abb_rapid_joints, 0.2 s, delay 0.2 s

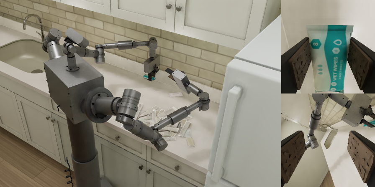R joints 139 -109 -53 -62 77 94 -20, 552 -44 303, 1 100 1, 50 0 -87, 51. L joints 19 91 -64 -40 -46 94 36, 659 263 80, 1 0 -100, -94 -33 -1, 39. Camera -553 -1268 1275, 48 67 -56, 81 -59 0
T_ROB_R: MoveAbsJ [139.1,-108.6,-53.4,-61.6,77.0,93.7,-20.0], vmax, fine, tool0;
T_ROB_R: g_MoveTo 51.5;
T_ROB_L: MoveAbsJ [19.0,91.0,-64.0,-40.0,-46.0,93.9,36.3], vmax, fine, tool0;
T_ROB_L: g_MoveTo 39.4;

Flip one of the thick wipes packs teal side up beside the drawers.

T_ROB_R: MoveAbsJ [139.0,-108.9,-53.7,-61.7,76.8,93.6,-19.9], vmax, fine, tool0;
T_ROB_R: g_MoveTo 51.1;
T_ROB_L: MoveAbsJ [21.2,93.1,-62.7,-36.1,-45.3,88.5,37.8], vmax, fine, tool0;
T_ROB_L: g_MoveTo 35.2;
